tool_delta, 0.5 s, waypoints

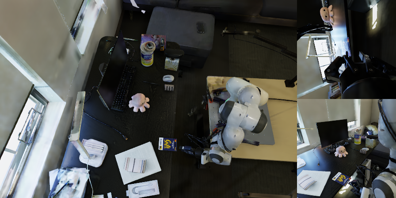R 226 1503 318, -86 41 30, 39 91 -15, 49. Camera 1514, -1 90 44, 100 1 0

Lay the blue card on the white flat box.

R501476549505501499501
